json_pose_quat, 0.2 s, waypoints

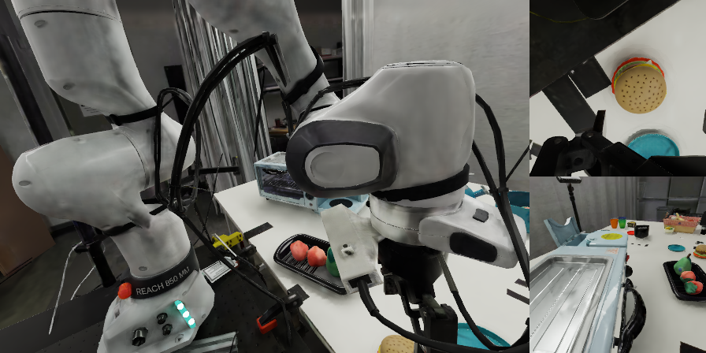R 295 -292 127, 1 0 -100, 54 84 0, 88. Camera 56 -424 466, 39 86 -33, 87 -46 -17
{"arm": {"position": [0.295, -0.292, 0.127], "rotation": [0.003, 0.283, 0.959, 0.001], "gripper": 0.088}}

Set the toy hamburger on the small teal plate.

{"arm": {"position": [0.296, -0.293, 0.090], "rotation": [0.001, 0.281, 0.960, -0.002]}}
